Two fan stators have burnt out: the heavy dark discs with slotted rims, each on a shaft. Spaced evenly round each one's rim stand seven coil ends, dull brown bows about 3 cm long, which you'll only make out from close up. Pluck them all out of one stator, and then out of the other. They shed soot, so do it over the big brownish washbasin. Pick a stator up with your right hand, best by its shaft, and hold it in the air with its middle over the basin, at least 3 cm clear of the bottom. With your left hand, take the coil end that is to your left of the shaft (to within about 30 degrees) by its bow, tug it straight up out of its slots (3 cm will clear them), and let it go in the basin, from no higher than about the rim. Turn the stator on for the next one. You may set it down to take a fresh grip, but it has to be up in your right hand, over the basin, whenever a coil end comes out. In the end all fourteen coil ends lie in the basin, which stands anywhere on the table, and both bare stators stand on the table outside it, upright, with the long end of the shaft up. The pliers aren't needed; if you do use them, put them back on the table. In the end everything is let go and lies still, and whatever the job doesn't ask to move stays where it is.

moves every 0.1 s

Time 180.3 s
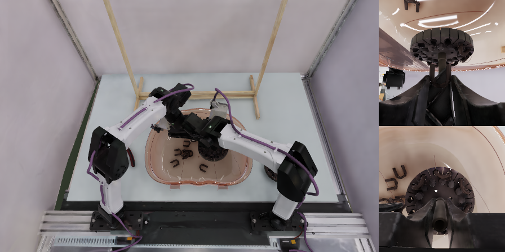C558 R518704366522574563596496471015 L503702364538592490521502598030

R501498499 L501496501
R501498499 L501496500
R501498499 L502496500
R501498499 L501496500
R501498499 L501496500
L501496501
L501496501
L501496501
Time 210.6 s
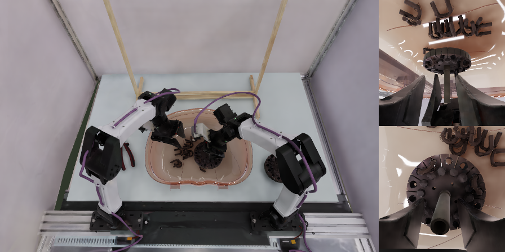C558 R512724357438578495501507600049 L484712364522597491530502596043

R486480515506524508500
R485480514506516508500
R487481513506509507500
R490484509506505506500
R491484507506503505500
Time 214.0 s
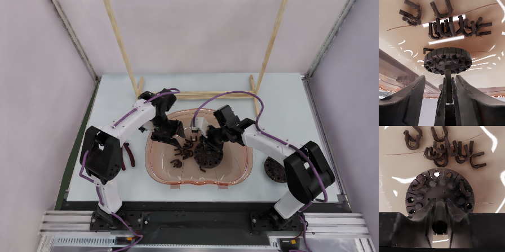C558 R508718360435575513522503597015 L484712364522597491530502596043

R497452516506528505490
R500449516506531506490
R501446515507533507490
R501444515508533508490
R499441515509532509490
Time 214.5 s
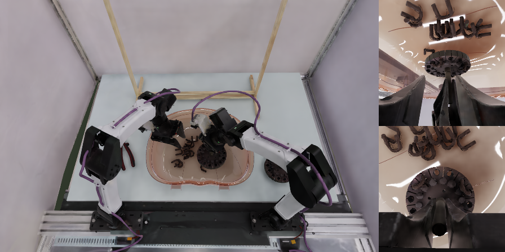C558 R512718361451582528552502585015 L484712364522597491530502596043

R497439514511530510490 L510494500500498497500
R495437515512527511490 L517489500499497495500
R493436516512524512490 L523486500499496494500
R490435517513518513490 L520486502500497494500
R488434518514515514490 L521485501501497494500
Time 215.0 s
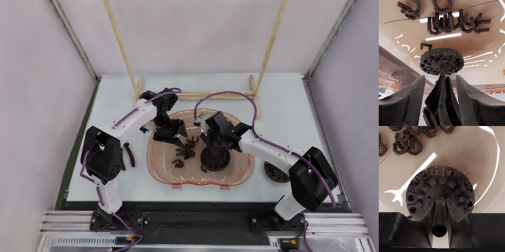C558 R516719359466587536572499569015 L487711364525596490525503597043

R485432520516513514490 L520486501501497495500
R482432521517510515490 L517488502501498495500
R480432522518507516490 L514488503502500496500
R478432523518505518490 L510491503502500496500
R477431524519503518490 L508492503502500497500
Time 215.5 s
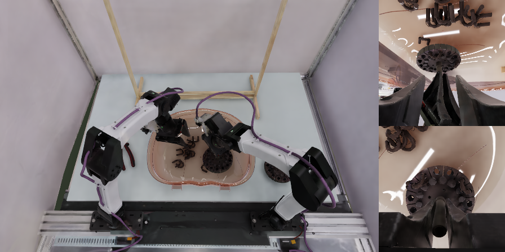C558 R517719358472588537577497564015 L489709364527596490523503597043

R476431524519503518490 L508493503502501497500
R476431524519503518490 L508493503502501497500
R477433524519502518490 L507493503502501497500
R479437522518503517490 L509493502502500497500
R483447518515504514490 L509494501
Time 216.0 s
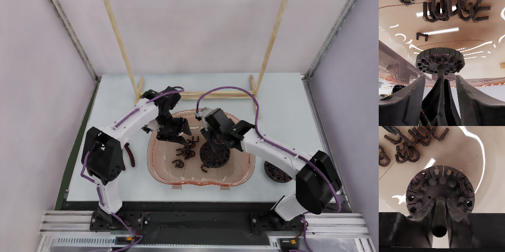C558 R515709361467583545579498561015 L491708364529595491523502597043

R488461514512505510490 L510494501501499498500
R491477511507506506490 L510494502500498497500
R495490508504506504490 L509494502500498497500
R497495507503506502490 L508496502500498498500
R497495508503504502490 L506498502
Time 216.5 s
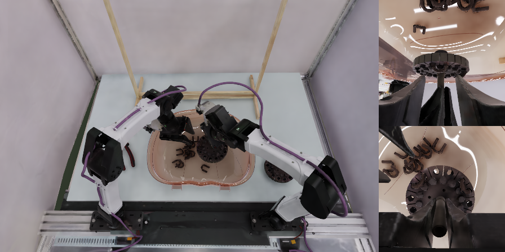C558 R513703363466579551583499556015 L494705364532594492522501598043

R496495508503503502490 L504499502
R495494509503501502490 L502500502
R495494509504501503490 L501501502
R495494509504501502490 L501501502
R495496508503501502490 L501501502
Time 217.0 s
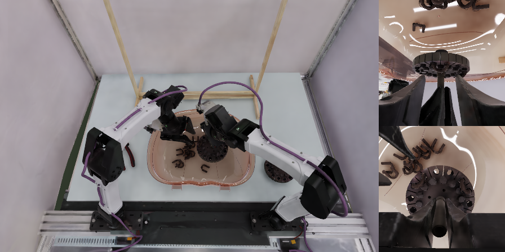C558 R513702363467578552584499555015 L495705364532594492521501598043

R495497507503500502490 L501501502
R495497506502500502490
R495498505
R497500503
R498502502
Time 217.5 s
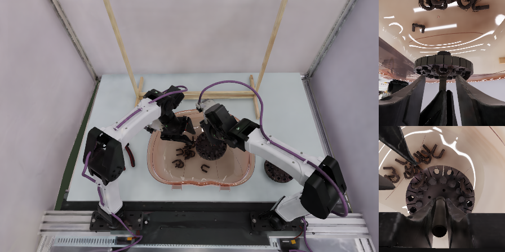C558 R512700364466576555584499554015 L495706364532594492521501598043

R499503501
R500503500
R500503500
R500502500
hold
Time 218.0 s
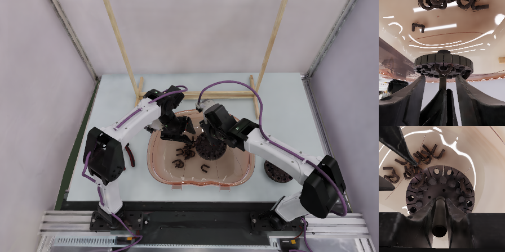C558 R512701365466577554584499554015 L495706364532594492521501598043

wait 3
L506504500
L511507499
L515510499
L515510499
L512509501501499500500
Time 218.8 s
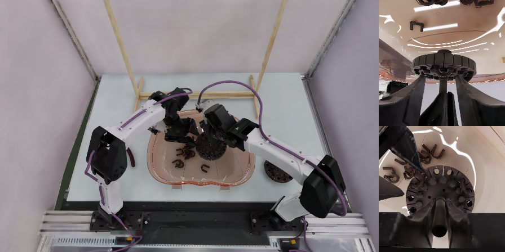C558 R512701365466577554584499554015 L499708363532594491522501598043

L508506502
L504507502
L501510502
L500513501
L498516499
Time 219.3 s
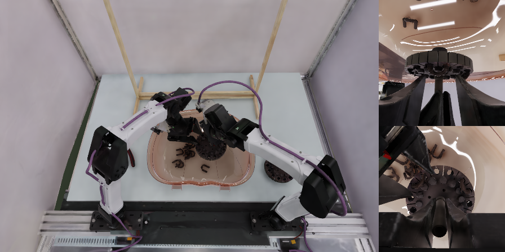C558 R512701365466577554584499555015 L502708365534594494521499598043

L497516497
L497514496
L497511497
L497510497
L496510496
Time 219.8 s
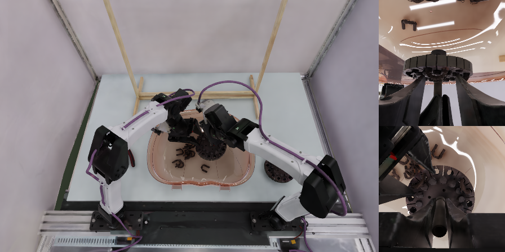C558 R512701365466577554584499555015 L502710365535594494521499598043

L496510496
L496509497
L497506498
L498503500
hold
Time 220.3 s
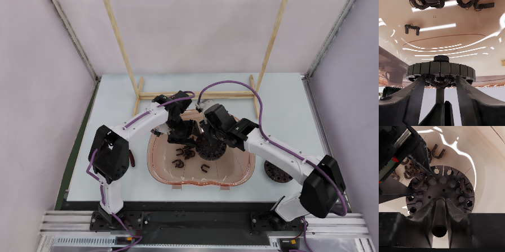C558 R512701365466577554584499555015 L501712364533594493521501598043

hold
hold
L500500500500500500460
L499500500500500500460
L500500499500500500470
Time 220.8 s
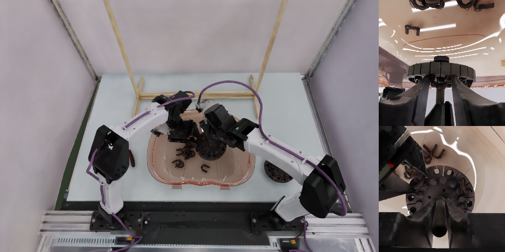C558 R512701365466577554584499555015 L501712364533594493521500598031

L500500500500500500470
L500500500500500500470
R499503502 L500491500
R497506505 L501484499
R497506505 L501483499
R496508506 L502477500
R497510506 L504474499
R497512507 L506471498500501496490
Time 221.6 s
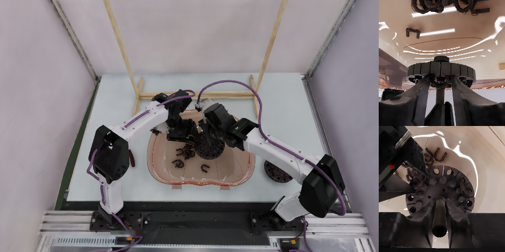C558 R510701365464576554583500555015 L499711365528596494520500598031

R498514506 L508471497500501495490
R500515505 L510469496499501493490
R502515504499501497490 L512467494499502492490
R503516503499501496490 L514465493499502491490
R503516503499501496490 L515463493499502490490
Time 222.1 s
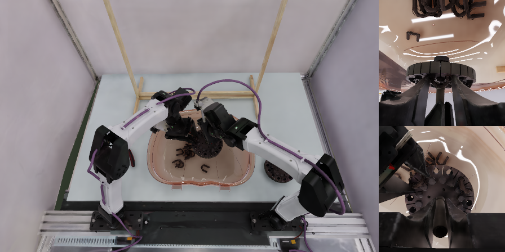C558 R509700366462574555583502555015 L497710366524597496519500598031

R504517502498501496490 L516464492498502490490
R505517501498501495490 L517466491498502489490
R506517500498501495490 L518466491498503488490
R507515499498501495490 L519465490498503487490
R508513498498501495490 L520464489498503486490
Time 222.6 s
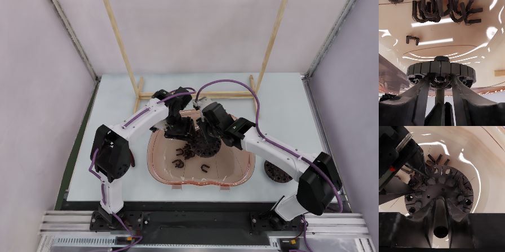C558 R508701367462574555583502555015 L496710367521598496518500598031

R508512497498501495490 L521463488498503485490
R508512497498501495490 L521463488498503485490
R509512497498501495490 L521465488497503485490
R508511496498501496490 L520470488497503486490
R502494496 L503497493497501497490
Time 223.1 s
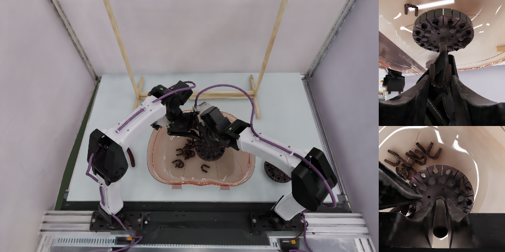C558 R512710367470580553584495554015 L502698364533594496520498598031

R495479498502499506490 L497513499497501501490
R492477500503499507490 L497514501
R493478500503499507490 L497513501
R493479500503499507490 L496514501
R492480501503499507490 L495514501499500503490
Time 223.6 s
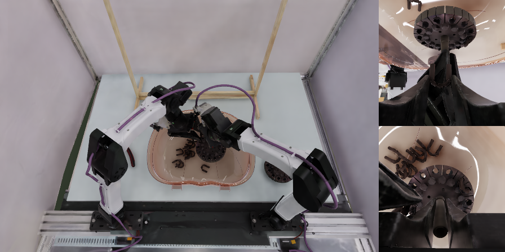C558 R512709366469580552584496555015 L503698362536593492522500598031

R493481503503499506490 L494513504500499504490
R494486504503500505490 L494510507502498505490
R494491504502500503490 L495507508502498504490
R496495504 L496507506502499504490
R497497504 L496506505501499503490
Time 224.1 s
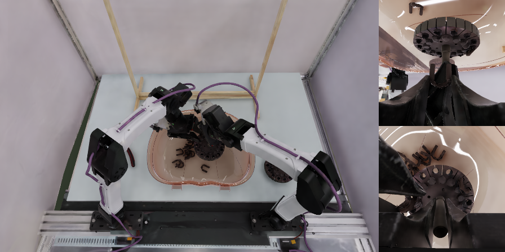C558 R511705366466577553583499555015 L502699362535594492522500598031

R498498503 L498505503
R498500502 L499504502
R499501502 L500504501
R499501501 L500503501
R499501501
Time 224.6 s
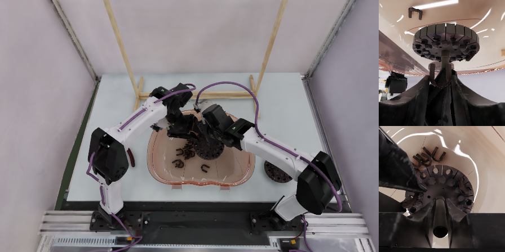C558 R511704366465577554583499555015 L502701363533594493521500598031

R499501501
R499502501
R499501501
R499502501
R500502501
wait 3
R500502499500493500490 L486499504501500503490
R499501496500485499490 L471500508501500506490
R499502496500484499490 L469500508502500506490
R500502493500479498490 L466510508502500507490
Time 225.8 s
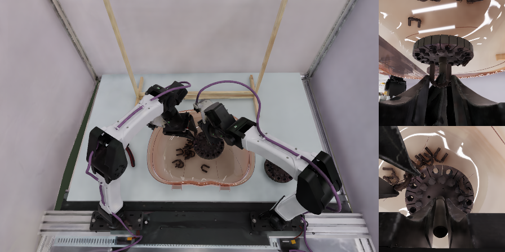C558 R510704367461577551579500561015 L496702366530595494520500598031

R499501490500475498490 L467520504502501506490
R499501490500478499490 L474519500501501505490
R499501487500476499490 L473521503503501504490
R498501485499474499490 L474518507505501503490
R498501484499476499490 L478515505505502502490
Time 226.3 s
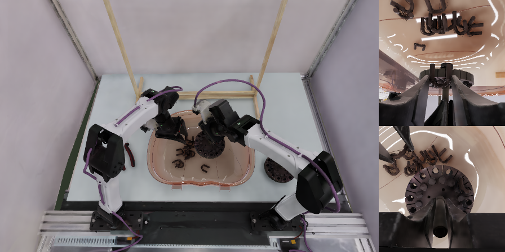C558 R511704367452576543565498576015 L486713367524597491520504598031

R499501482498474499490 L485506504505501501490
R500501480498471498490 L494496504506502500490
R499501477497467498490 L498493501505501500490
R499501476496465499490 L497492499504501500490
R498503475495463499490 L497492498503501500514
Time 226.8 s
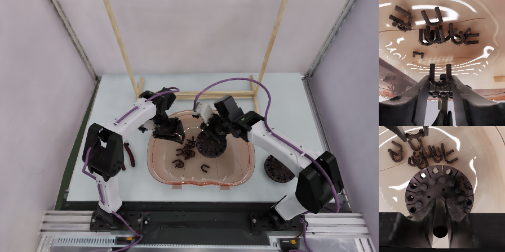C558 R512702366443576531543494590015 L484715369524597493521502598031

R497506473494462499490 L497492497503501500513
R497510471492461498490 L502491495502501499513
R497513468491461498490 L507492492501502498500
R498513464489461498490 L513494491500502497500
R500512462489461498490 L516496489498502496500
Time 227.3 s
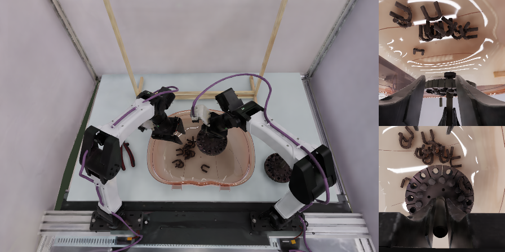C558 R511701366439578514509490599015 L485712368525597495522499597043

R500511459488461499490 L519496488497503495500
R501510457487461499490 L520494487497502494500
R502510455485461499490 L520493488497502494500
R504510453483461499490 L521492488497502494500
R504510453482470500490 L517493491497501495500
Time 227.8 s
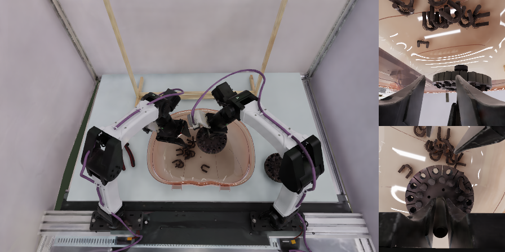C558 R511701365442582495473486595015 L490711364528596492528500596043

R506510451480472500490 L516493493497500495500
R507509448479474500490 L515492494497499495500
R507507448478475500490 L516492494497499495500
R506507450478480501490 L515492496498499495500
R506506449477482500490 L514492496498499495500
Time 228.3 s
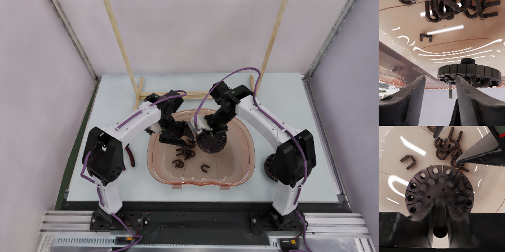C558 R511702364447584485452485586015 L493710361531595490529501596043

R507505448476482500490 L514492497498499495500
R507505447475481499490 L515491496498499495500
R507505446475481499490 L516491496498499495500
R507505446475485499490 L514492497498499496500
R508505446474489499490 L512492499499499496500
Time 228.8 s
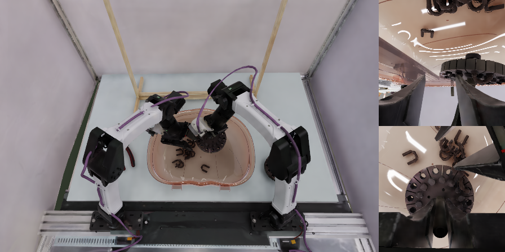C558 R511702364451585479440484578015 L495710360532594488531501595043

R508504446474492499490 L510492501499498496500
R508503447474494499490 L509493502499498497500
R507504448474495499490 L509493501499498497500
R507503449474495499490 L509493501499498497500
R508503450474496499490 L508494501499499497500
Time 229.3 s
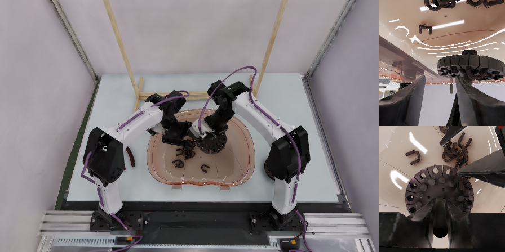C558 R512703363452584476436485576015 L497709360534593489530501595043

R508502452475497498490 L505497500
R508500455477499498490 L502500500
R509498459479500498490
R508497464482500497490 L500503500
R509498468484500497490 L499503500
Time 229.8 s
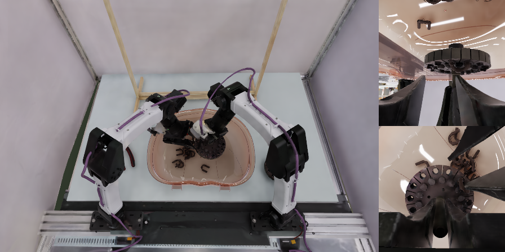C558 R511703358450580467435491575015 L498707360536593489529501596043

R510500472486501496490 L499503500
R510501476488501495490 L499503500
R509500481491501495490 L499503500
R507498486493501496490 L499502500
R505498490495501497490 L499502500
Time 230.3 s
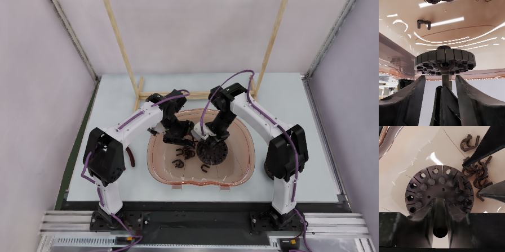C558 R513703353452578460434499576015 L498707360536593488529501596043

R504498493497501498490 L499502500
R503498495 L499502500
R502498497 L500502500
R502499498 L500502500
R501499498 L500502500
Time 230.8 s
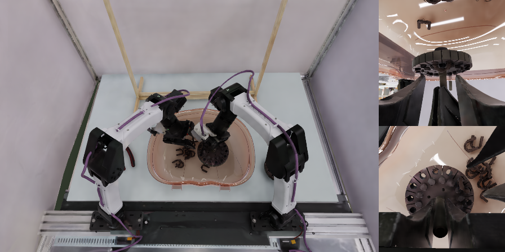C558 R513703352453578459435501576015 L498707360536593488529501596043

R501499499 L499502500
R501499499 L499502500
R501498500
R501498500
R500498500
R501498500
R501498500
hold
L505505499499500501500
L510509498
L513511497498499501500
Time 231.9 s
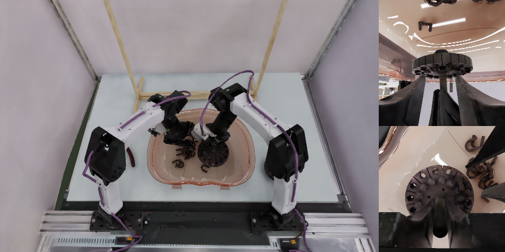C558 R513703352453578458435502576015 L499710359535593486530503595043

L514509498
L512506500499498500500
L509503502
L506505502
L505505502
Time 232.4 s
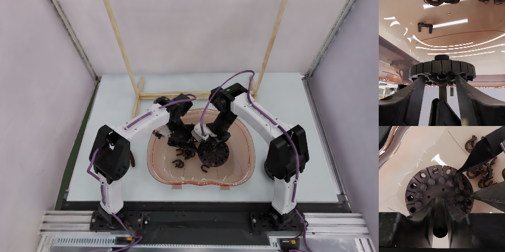C558 R514703351453578459435501576015 L502713359534593485530504595043

L505505501
L504507500
L502508498
L501506498
L500505498
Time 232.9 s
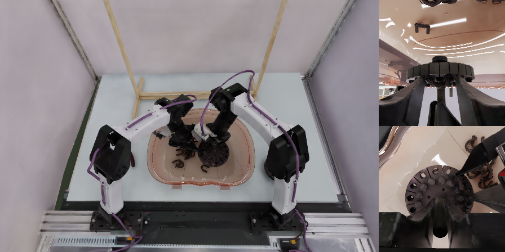C558 R514703351453578459435501576015 L503714359535593486530503595043

L500503498
L500503498
L500503498
L500502498
L500502498
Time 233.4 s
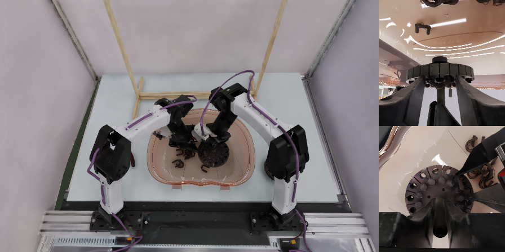C558 R514703351453578458435502576015 L503714359535593486529504596043

L500502499
hold
R499500502
R499500502
hold
R499500502 L499501499500500501460
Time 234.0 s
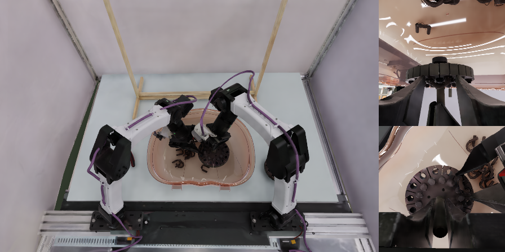C558 R514703351453578458435502576015 L503714359535593485528504596037

R499500502 L500501499500500501460
L499501500500500501470
R499499502 L500500501500500501471
R499500502 L500500501500500501471
R497503500 L500491502
R496505499 L500484502
R496506499 L501483502
R495508497 L501478502
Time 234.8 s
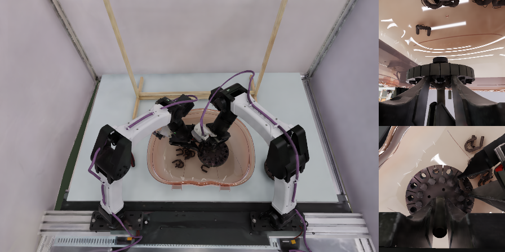C558 R513703352453578459435501576015 L502714359532594486528505596030

R495509496 L503475501
R496510495 L504472501500500496490
R496511495 L506471501500500494490
R497512495 L508469502500500493490
R499512496499500497490 L510467503501500492490
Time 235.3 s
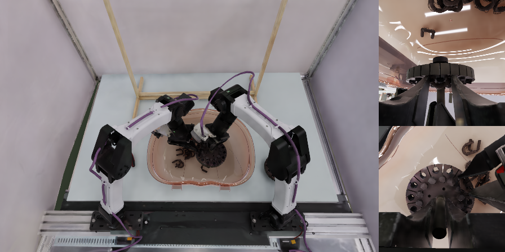C558 R512703351451577459435499576015 L500713359526595485528508596030

R500512497499499497490 L511464503501501491490
R501513497499499496490 L513463504502500490490
R501514497498499496490 L513464504501500489490
R502514497498499495490 L514466504502500488490
R502514497498499495490 L515466505502500488490
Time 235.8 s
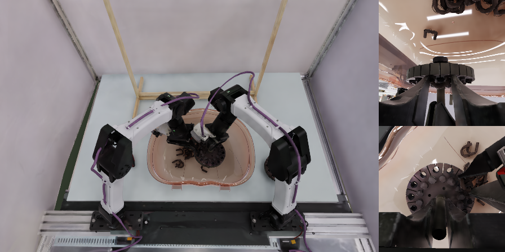C558 R511702351450576460435498576015 L499712358523596483528510596030

R503514498498500495490 L516466505502500487490
R504512498498500495490 L517465505503500486490
R504510499499500495490 L518464506503500485490
R505508500499500495490 L518464506504500485490
R505508500499500495490 L519465505504501485490
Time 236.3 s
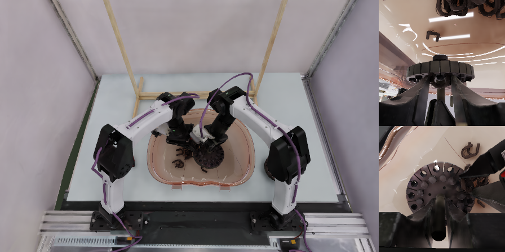C558 R511705350452578459435499576015 L500709359526595484528509596030

R505508500499500495490 L519467504503501485490
L503491498500501496490
R495489502501500505490 L490520492494500506490
R494486502501500506490 L489530492492500509490
R494486502501500506490 L489529493493500509490
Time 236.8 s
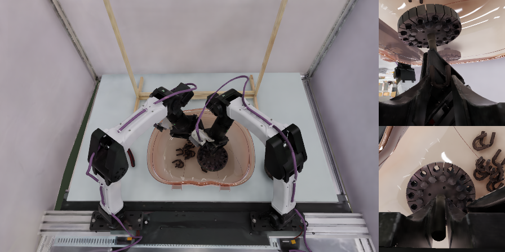C558 R513709350458580457435506576015 L506698360540591488529499596030

R494486502501500506490 L491523496495500508490
R495487501501501506490 L493517499498500506490
R495489500501500505490 L495510501500500505490
R497491498500500504490 L496504502501500503490
R498492499501500503490 L498501502
